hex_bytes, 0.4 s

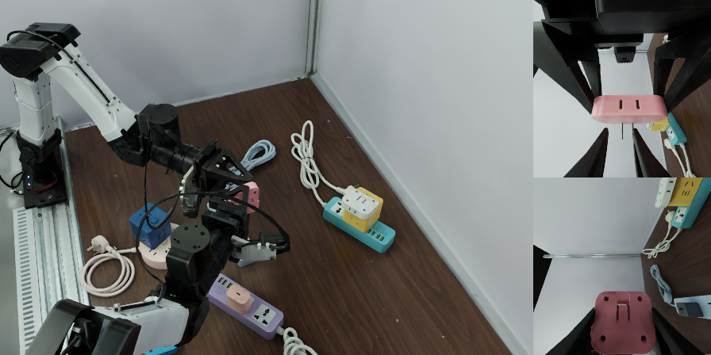R -39 694 589, 40 3 91, -1 100 -3, 64. L -35 686 629, 88 0 -47, 0 100 0, 33. Camera 896, 0 73 69, 100 0 0

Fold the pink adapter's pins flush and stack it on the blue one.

8027FB800805802800C0580280F7F87F47F37FEFFF
